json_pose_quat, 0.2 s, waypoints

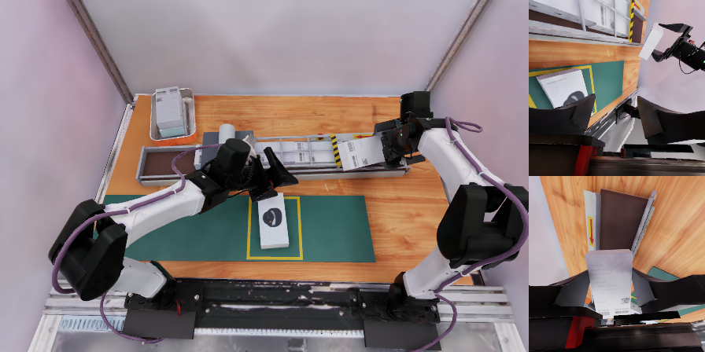R 418 -290 132, 49 -13 -87, -86 -26 -44, 79. L 271 -1 153, 45 -72 -53, 3 -59 81, 86. Camera -111 20 855, 50 4 -86, 5 -100 -2
{"right": {"position": [0.418, -0.290, 0.132], "rotation": [0.105, -0.758, 0.598, -0.238], "gripper": 0.079}, "left": {"position": [0.271, -0.001, 0.153], "rotation": [0.440, 0.867, 0.117, 0.201], "gripper": 0.086}}

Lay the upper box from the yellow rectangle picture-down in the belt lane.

{"right": {"position": [0.416, -0.318, 0.127], "rotation": [-0.034, -0.744, 0.634, -0.207], "gripper": 0.067}, "left": {"position": [0.251, 0.030, 0.107], "rotation": [0.319, 0.913, 0.132, 0.219]}}
